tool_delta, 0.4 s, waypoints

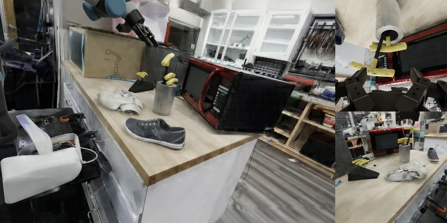R -65 8 807, 74 65 -14, 25 -7 97, 77. Camera 325, 7 37 93, 98 -19 0

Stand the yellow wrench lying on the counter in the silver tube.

R495499486500500501508
